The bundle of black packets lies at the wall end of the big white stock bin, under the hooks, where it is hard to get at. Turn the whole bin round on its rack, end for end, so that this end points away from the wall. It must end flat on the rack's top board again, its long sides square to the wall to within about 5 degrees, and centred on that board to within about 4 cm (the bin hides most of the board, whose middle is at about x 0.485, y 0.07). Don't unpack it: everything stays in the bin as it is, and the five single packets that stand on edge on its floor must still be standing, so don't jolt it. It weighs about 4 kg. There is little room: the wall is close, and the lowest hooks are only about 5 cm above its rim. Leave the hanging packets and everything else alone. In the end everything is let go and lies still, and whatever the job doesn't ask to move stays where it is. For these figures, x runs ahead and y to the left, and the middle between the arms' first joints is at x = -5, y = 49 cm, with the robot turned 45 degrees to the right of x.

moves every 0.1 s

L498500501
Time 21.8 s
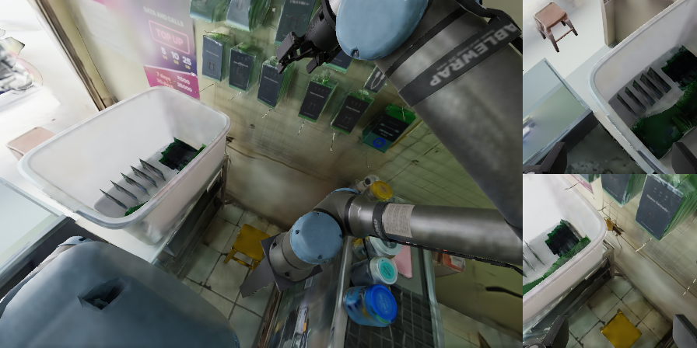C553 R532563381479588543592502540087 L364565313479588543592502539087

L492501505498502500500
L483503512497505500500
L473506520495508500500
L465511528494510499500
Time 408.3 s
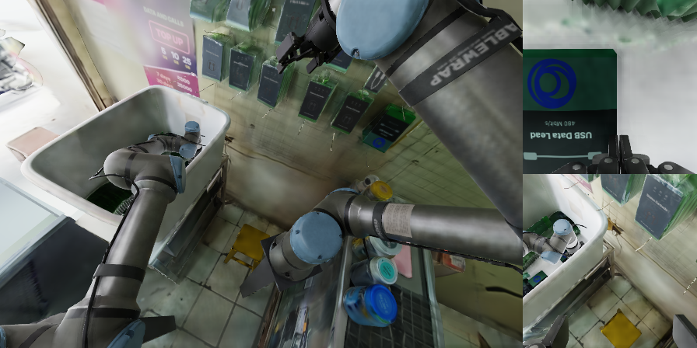C553 R532563381480588543592502540087 L445761444500600500544500590004

L501501501
L501501502
L501501501
hold
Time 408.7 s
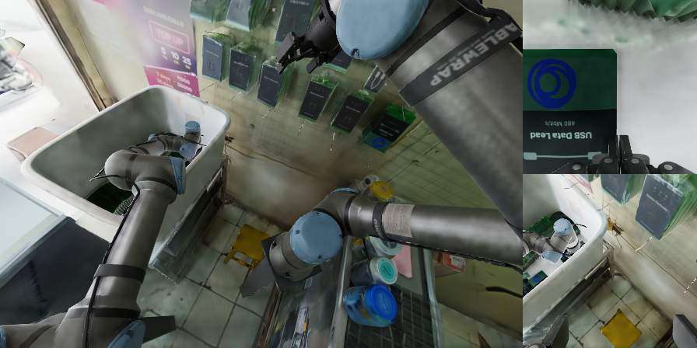C553 R532563381480588543592502540087 L445761444500600500544500590004

hold
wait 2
L500499499
L500497499
L500495499
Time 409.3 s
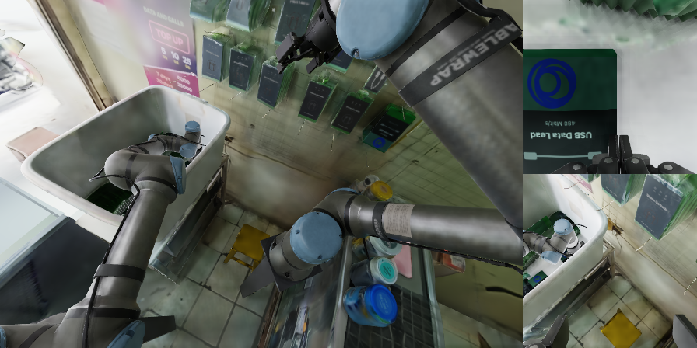C553 R532563381480588543592502540087 L445761444500600500544500590004

L500493500
L500491501
L500490503
L497489498
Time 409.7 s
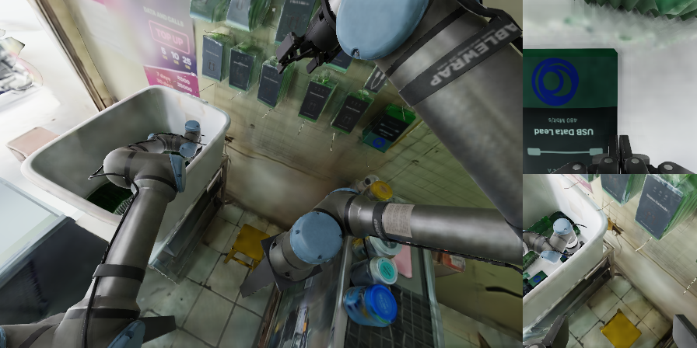C553 R532563381480588543592502540087 L445760443500600499544500590004

L495490493
L493489489500499500496
L492490490501498500514
L492492489
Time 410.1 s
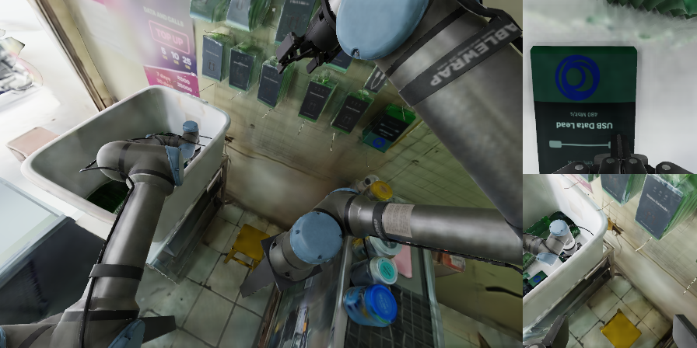C553 R532563381480588543592502540087 L444757438500600499543501590008

L492493488
L492493488500499500489
L492493488500499500486
L492493489501499500487
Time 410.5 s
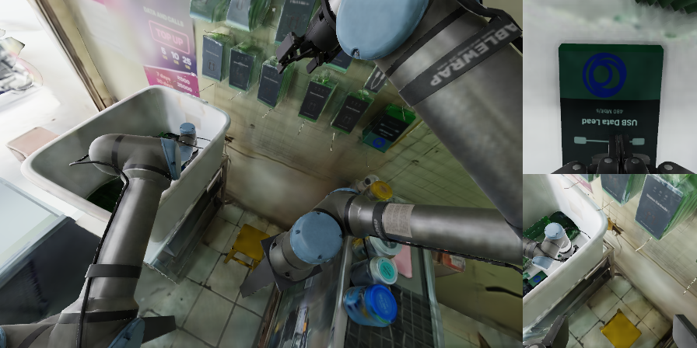C553 R532563381480588543592502540087 L442757433500600499542501591004

L491494489
L491494489
L492495488
L492494488
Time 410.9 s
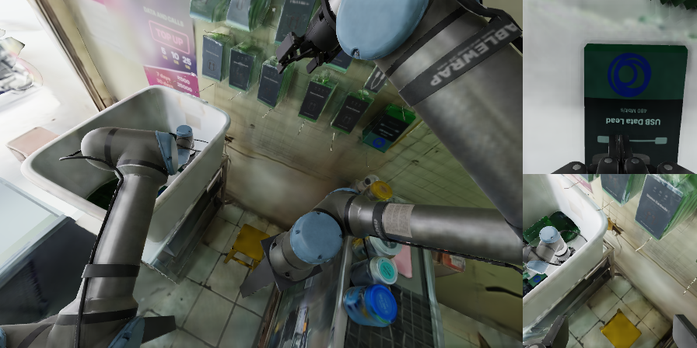C553 R532563381480588543592502540087 L439756427500600499542500591004

L492494488500499500496
L491494489500499500514
L492495488
L492496488501499500500
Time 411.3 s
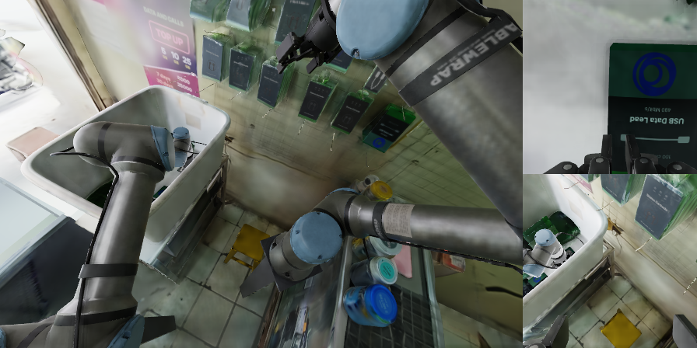C553 R532563381480588543592502540087 L437755422500600499541501591016

L492495488501499500489
L492496488501499500486
L492495488501499500487
L492496488
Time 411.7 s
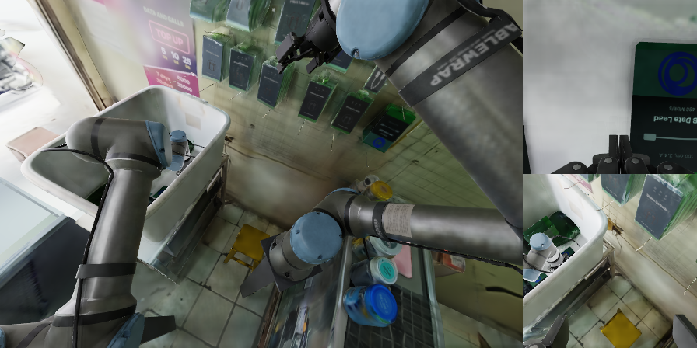C553 R532563381480588543592502540087 L435755417500600499540501592004

L492495488
L492496488501499500500
L492496488
L491496488
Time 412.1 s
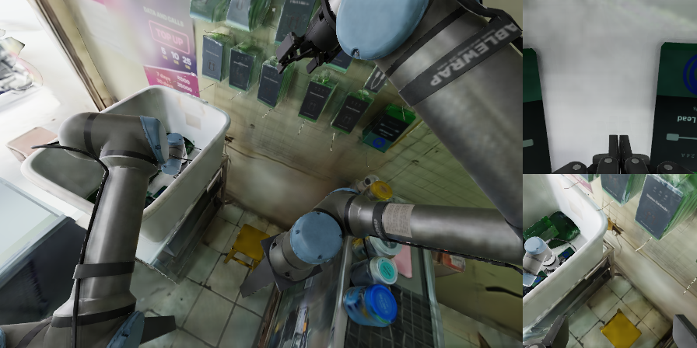C553 R532563381480588543592502540087 L432755411500600499539500592004

L492496488500499500496
L492496488500499500514
L492497488
L491497488
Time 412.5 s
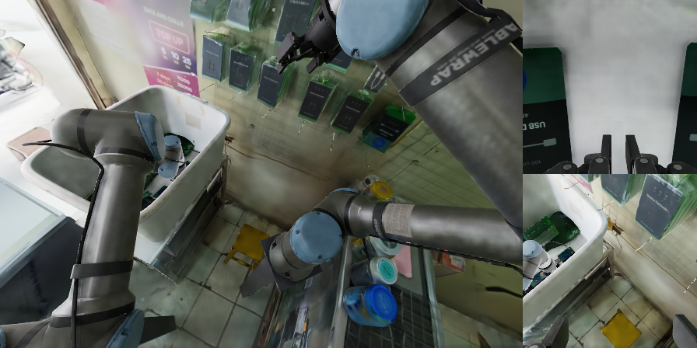C553 R532563381480588543592502540087 L430755406501600499538501592016

L492497488501499500489
L492497488501499500486
L493497489501499500487
L493497491
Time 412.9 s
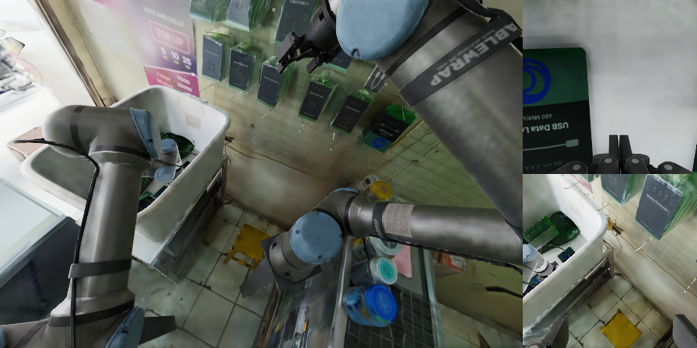C553 R532563381480588543592502540087 L428755400501600499538501593004

L494497493
L494497494
L495498494501499500496
L495498495501499500514
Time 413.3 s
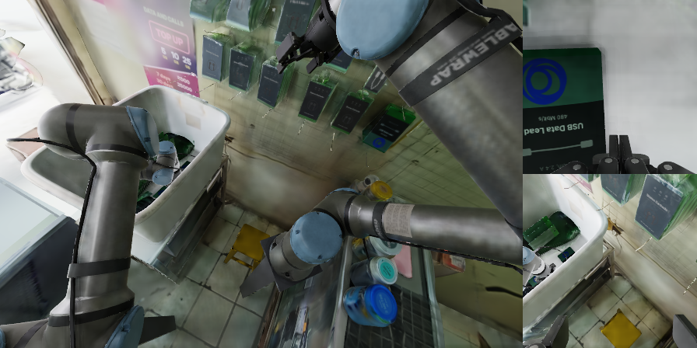C553 R532563381480588543592502540087 L426756397501600499537500593003

L495498495
L495498496
L496498497500499501489
L496498498500499501486
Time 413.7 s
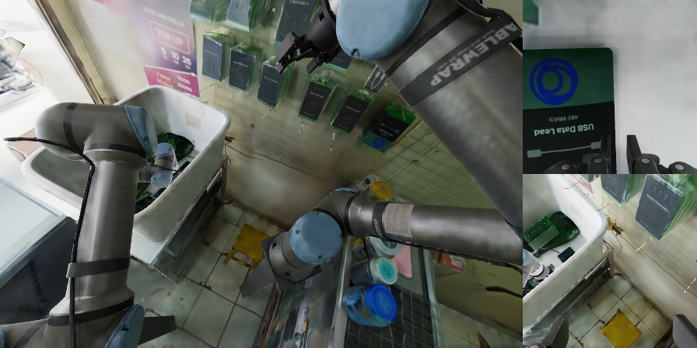C553 R532563381480588543592502540087 L425756395500600499536501593010

L496497498500499500487
L497497498
L497497499
L497498499
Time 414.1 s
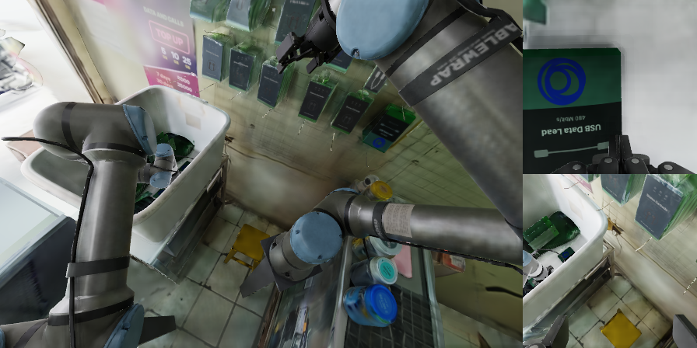C553 R532563381480588543592502540087 L425756394501600499536501593004

L497497499
L497497499
L497497500
L497497500
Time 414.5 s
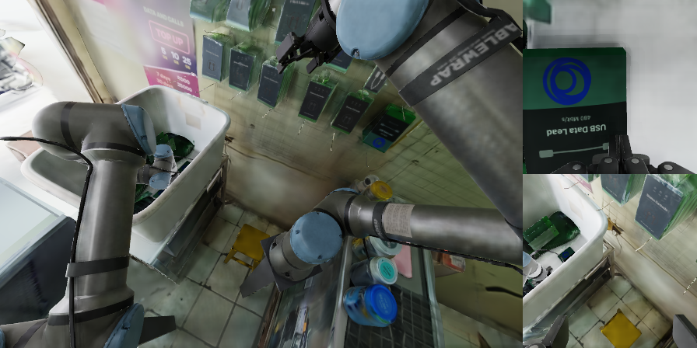C553 R532563381480588543592502540087 L424757392501600499536501593004

L497497501
L497498500
L497498501
L497498500
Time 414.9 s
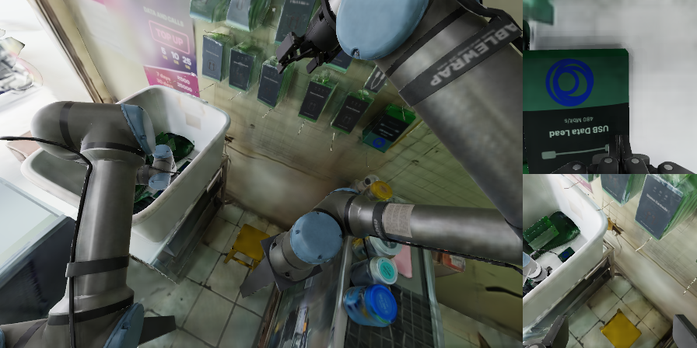C553 R532563381480588543592502540087 L424757392501600499536501593004

L497499499
L497499499
L497499499
L498499500
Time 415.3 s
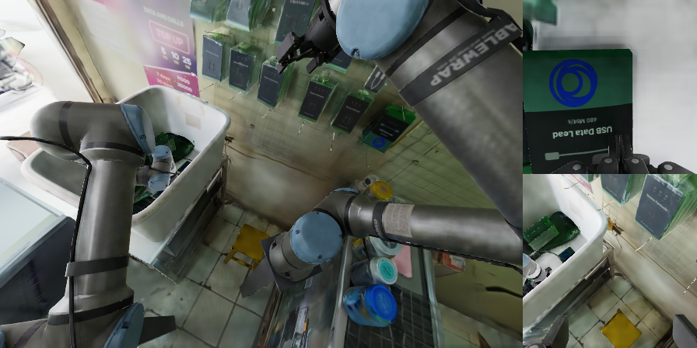C553 R532563381480588543592502540087 L423757391501600499536501593004

L498499500
L498498501
L498498501
L499498501
L499498501
L499498502
L499499502
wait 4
L500501501
L501502502
L501503502
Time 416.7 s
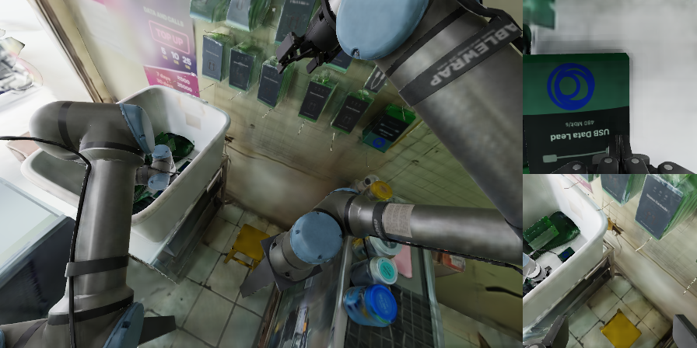C553 R532563381480588543592502540087 L423756392500600500536500593004

L501503499
L502504498
L502504498
L502505499
L502505499
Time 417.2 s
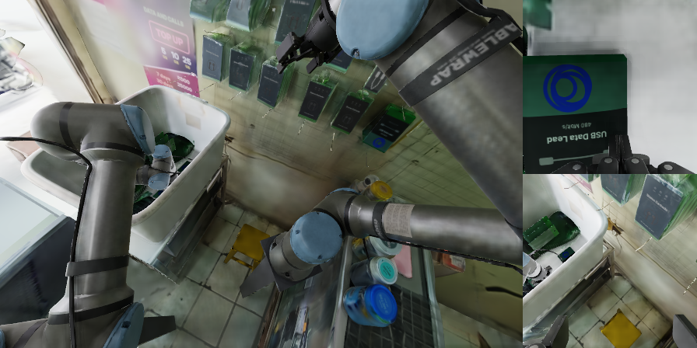C553 R532563381480588543592502540087 L423757393500600500536500593004

L503505499
L503505498
L502505498
L501506498
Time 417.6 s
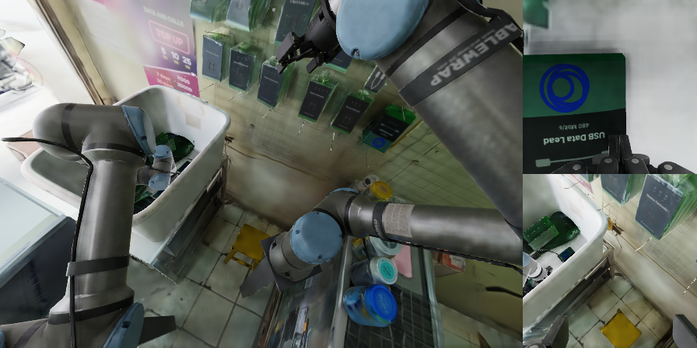C553 R532563381480588543592502540087 L423758393500600500536500593004

L501505498
L502505498
L502504498
L501505498
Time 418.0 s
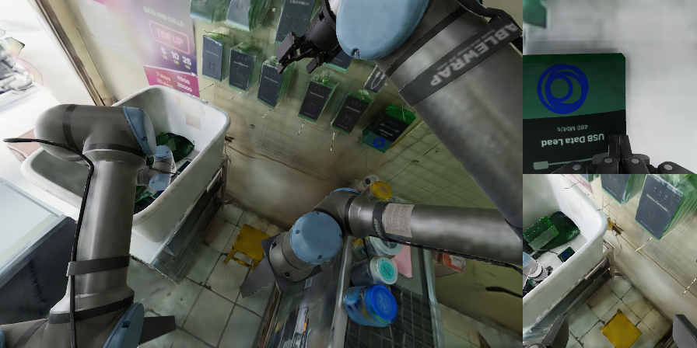C553 R532563381480588543592502540087 L423759393501600500536500593004

L501505498
L501504498
L501503498
L501502498
L501502498
L501502498
L501502498
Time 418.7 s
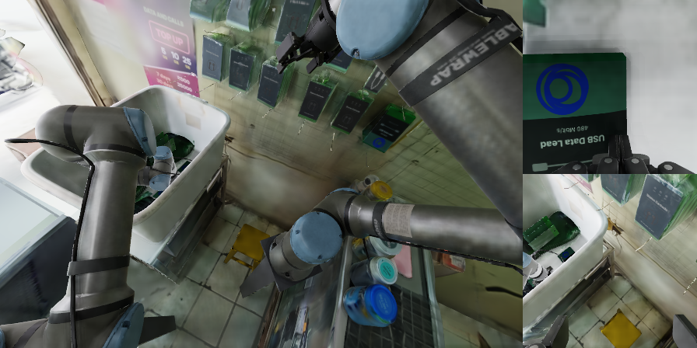C553 R532563381480588543592502540087 L423760393501600500536500593004

L501502498
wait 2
L501500500
L501500501
hold
L501500503
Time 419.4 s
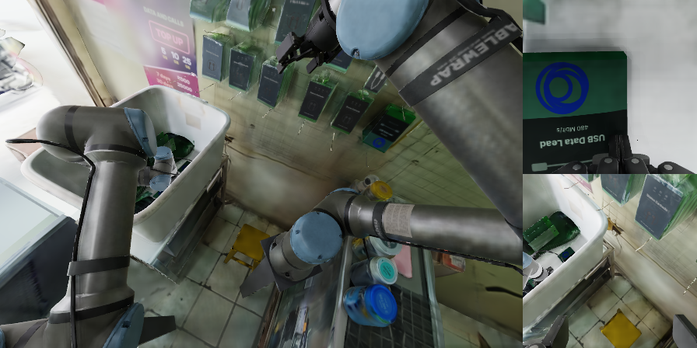C553 R532563381480588543592502540087 L424760393501600499536501593004

L501500503
L501500504
L501500503
L501500503
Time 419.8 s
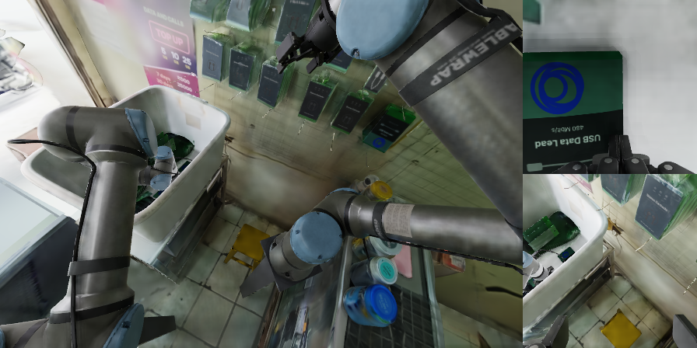C553 R532563381480588543592502540087 L424760394501600499536501593004

L501500502
L501500503
L501499503
L501499504
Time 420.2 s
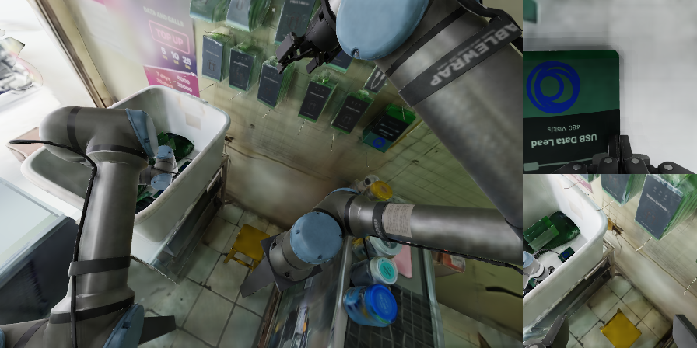C553 R532563381480588543592502540087 L424760394501600499536501593004

L500499503
L500499503
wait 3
L500499499
L499498498
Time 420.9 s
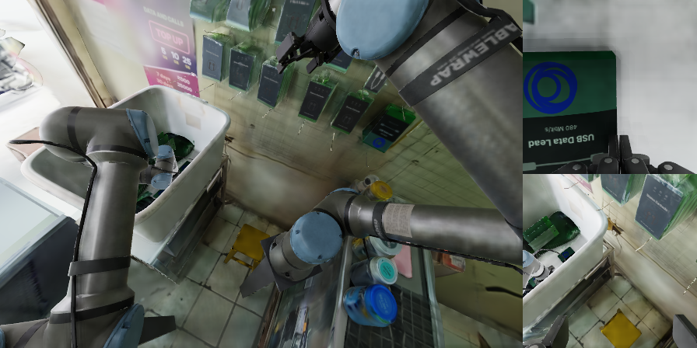C553 R532563381480588543592502540087 L425760395501600499536501593004

L499498497
L498497499
L497496499
L497496499
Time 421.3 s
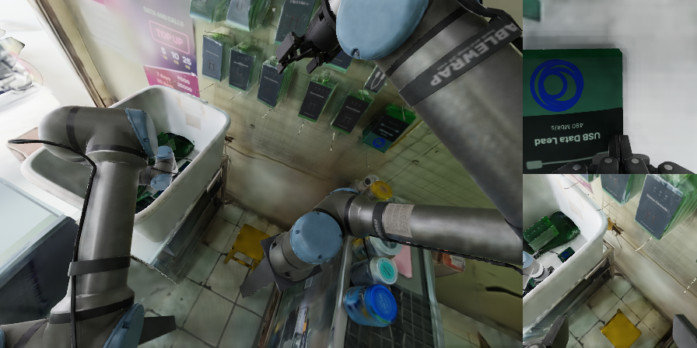C553 R532563381480588543592502540087 L424760393501600499536501593004

L497497499
L498498500
L498499500
L498499500
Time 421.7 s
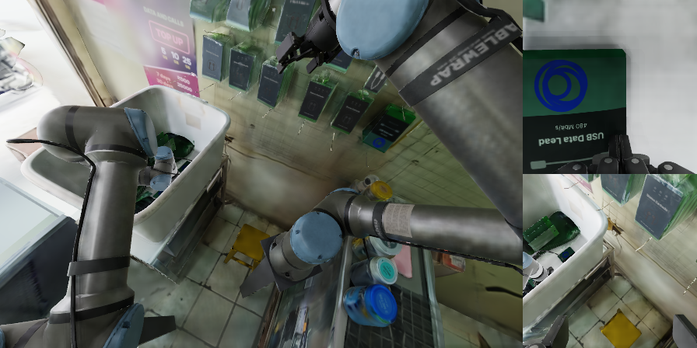C553 R532563381480588543592502540087 L424760393501600499536501593004

L498499500
L498500500
L499501501
L499502501
hold
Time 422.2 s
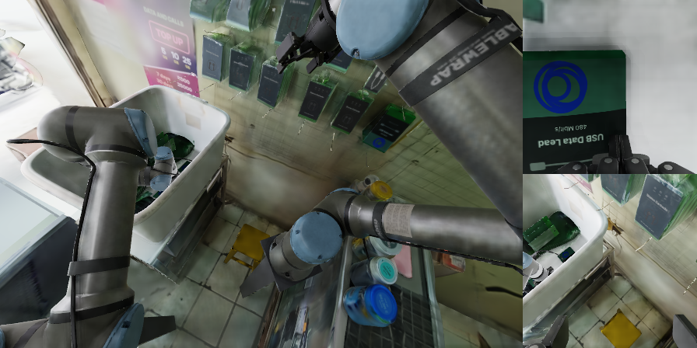C553 R532563381480588543592502540087 L424760393501600499536501593004

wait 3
L499500501
L500500501
L500500502
L501500502
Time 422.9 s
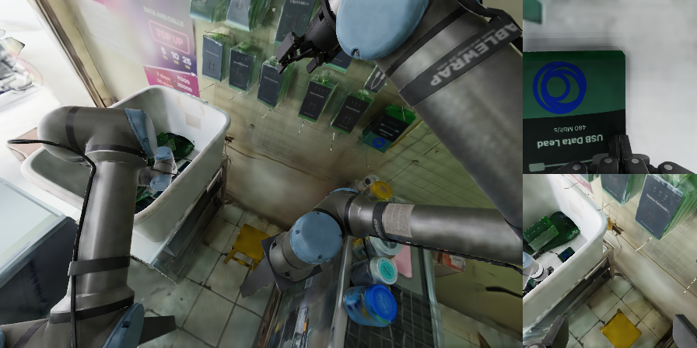C553 R532563381480588543592502540087 L424760393501600499536500593004

L501500503
L502500502
L502500502
L502500502
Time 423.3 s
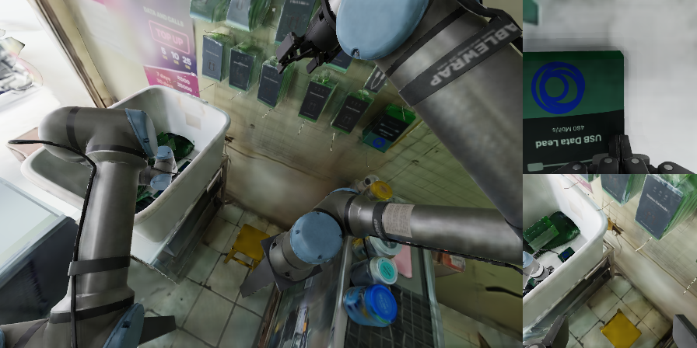C553 R532563381480588543592502540087 L424760394501600499536500593004

L502500502
L502500502
L502500501
hold
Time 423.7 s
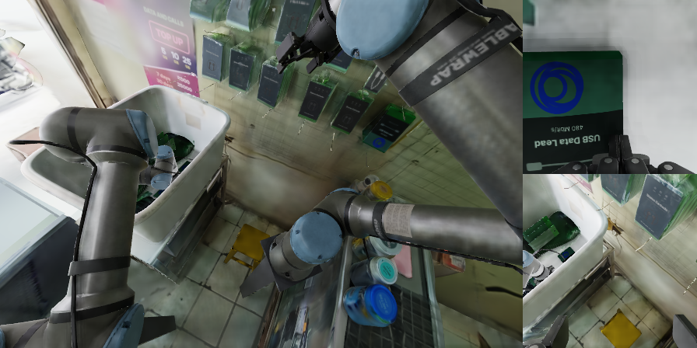C553 R532563381480588543592502540087 L424760395501600499536500593004

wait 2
L502500501
L502500502
L501500502
L501500502
L501500502
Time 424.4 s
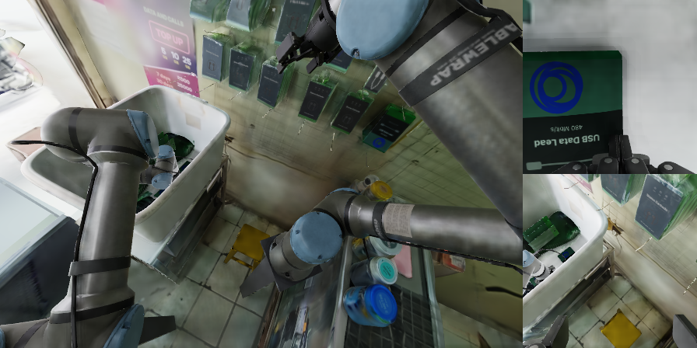C553 R532563381480588543592502540087 L425760396501600499536500593004

L501500503
L501500502
hold
L501500501
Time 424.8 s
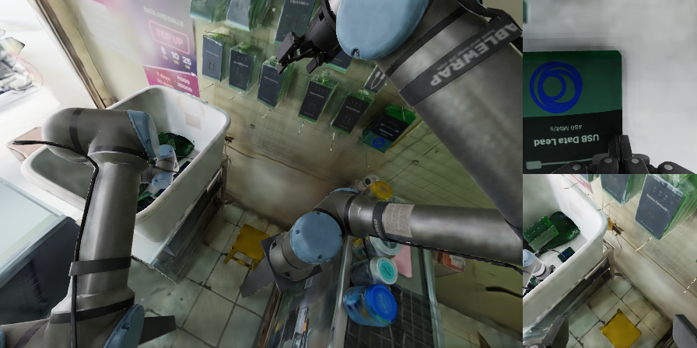C553 R532563381480588543592502540087 L425760396501600499536500593004

L501500502
L501500503
L501500503
hold
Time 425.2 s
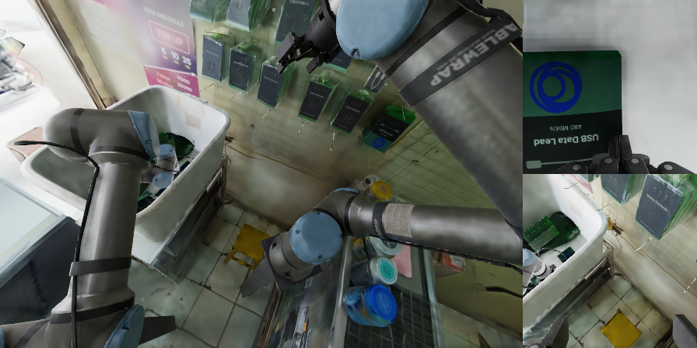C553 R532563381480588543592502540087 L425760397501600499536500593004

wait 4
L500500501
L501500502
L501500503
L501501502
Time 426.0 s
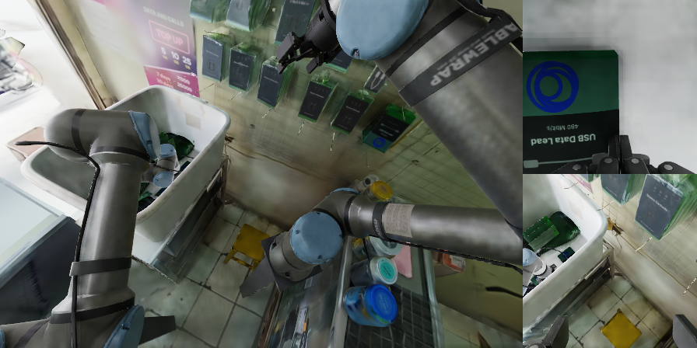C553 R532563381480588543592502540087 L426760398501600499536500593004

L501500502
L501500502
L501500503
L501500502
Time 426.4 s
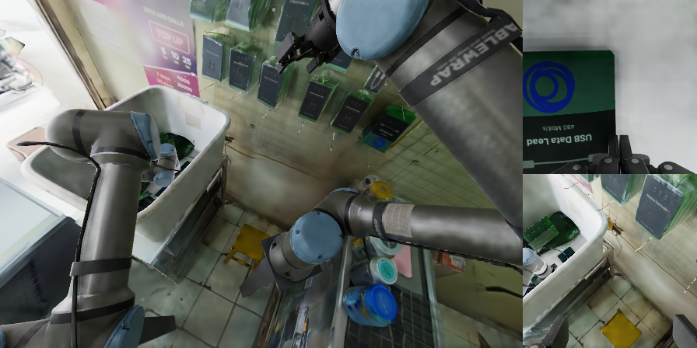C553 R532563381480588543592502540087 L426761399501600499536500593004

hold
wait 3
L499498500
L499496499
L499496498
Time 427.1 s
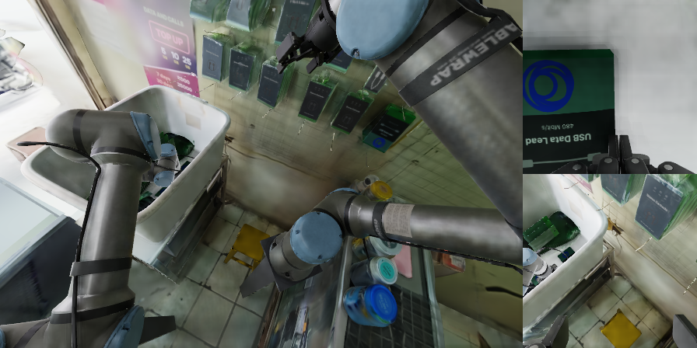C553 R532563381480588543592502540087 L426760398501600499536501593004

L498495498
L497496499
L496496499
L497496499
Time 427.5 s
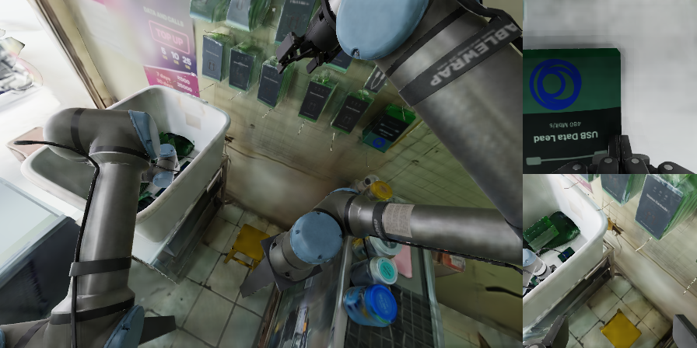C553 R532563381480588543592502540087 L426760397501600499536501593004

L497497499
L497497500
L497498500
L497498500
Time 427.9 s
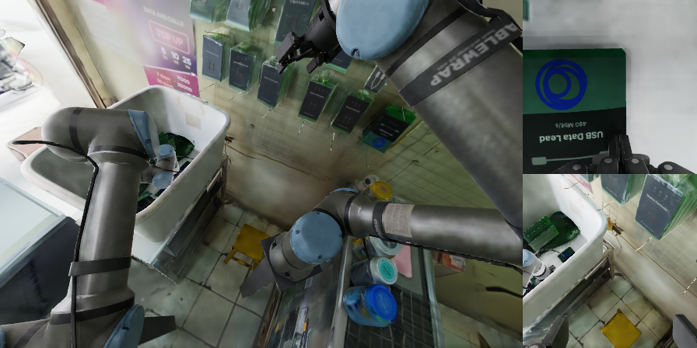C553 R532563381480588543592502540087 L426760396501600499536501593004

L497498500
L498498501
L498498502
L498499502
L499500502
L499501502
L499502502
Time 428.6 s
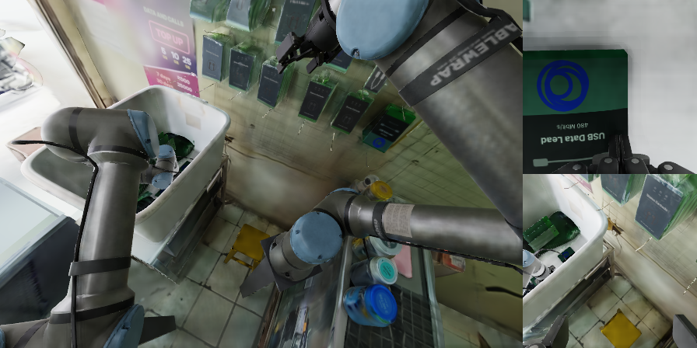C553 R532563381480588543592502540087 L425760396501600499536501593004

L499502501
L499502501
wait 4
L499500501
L500500502
L500500503
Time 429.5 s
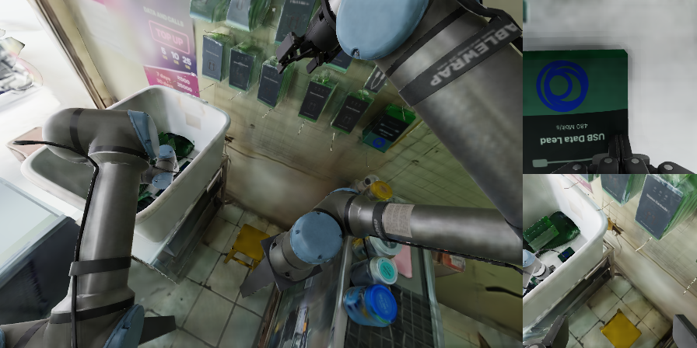C553 R532563381480588543592502540087 L425761396501600499536500593004

L501501502
L501501502
L501500502
L501500502
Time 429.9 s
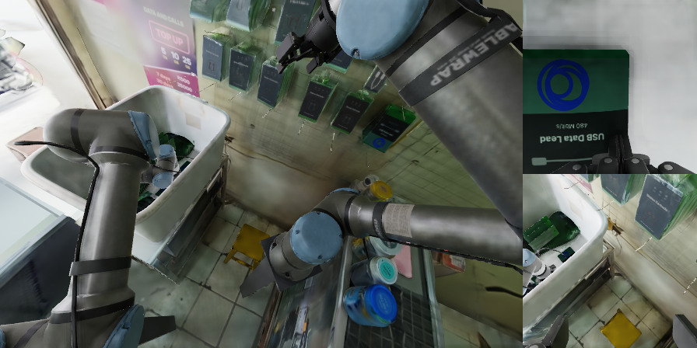C553 R532563381480588543592502540087 L425761397501600499536500593004

L502500502
L502500503
L502500502
hold
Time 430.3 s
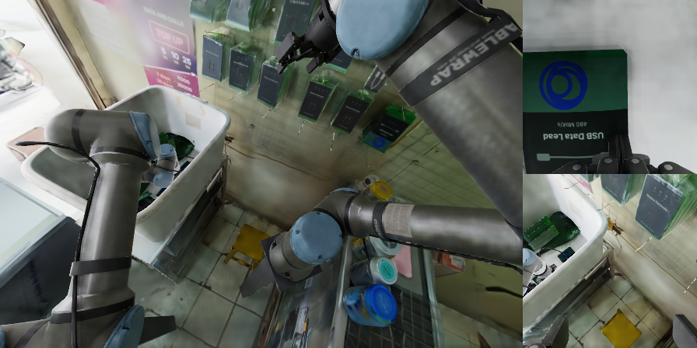C553 R532563381480588543592502540087 L426761398501600499536500593004

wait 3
L500500501
L500501502
L501501502
L501500502
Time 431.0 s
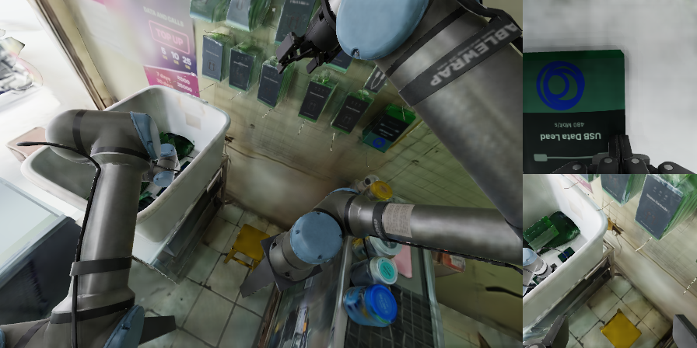C553 R532563381480588543592502540087 L426761399501600499536500593004

L501500502
L501500502
L501500502
L501500502
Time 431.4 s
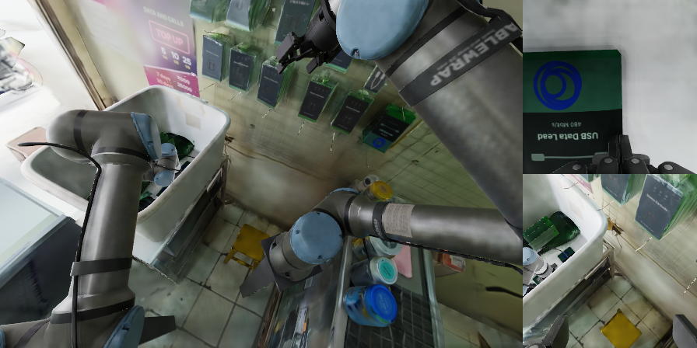C553 R532563381480588543592502540087 L426761399501600499536500593004

L501500502
L501501502
hold
hold
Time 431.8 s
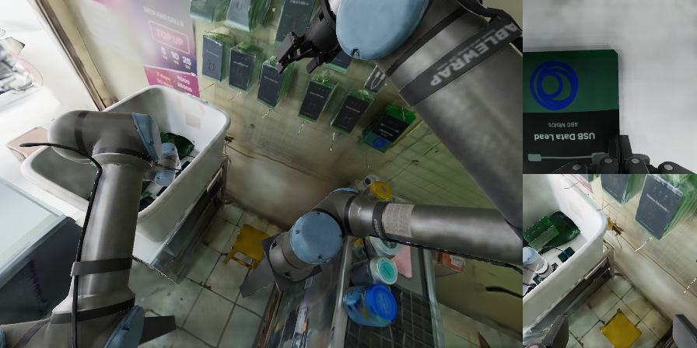C553 R532563381480588543592502540087 L427761400501600499536500593004

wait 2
L500499500
L500497500
L500497498
L499496497
L498496498
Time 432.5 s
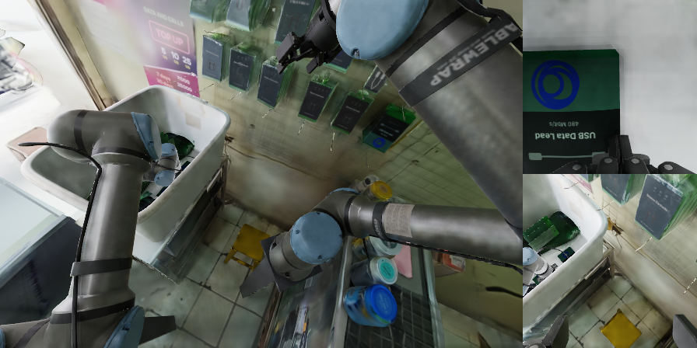C553 R532563381480588543592502540087 L427761399501600499536501593004

L498496499
L497497500
L497497500
L497497501
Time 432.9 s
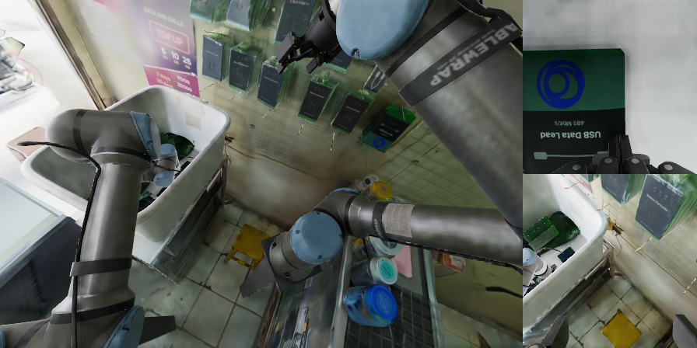C553 R532563381480588543592502540087 L426761398501600499536501593004

L497497500
L497497500
L497498500
L498499501
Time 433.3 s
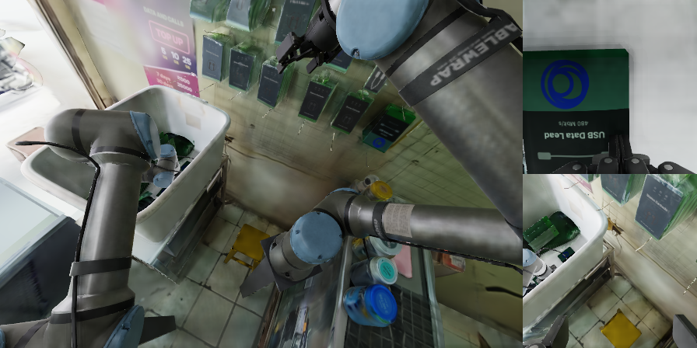C553 R532563381480588543592502540087 L426761397501600499536501593004

L498499502
L498500501
L499501501
L499502501
L499502501
hold
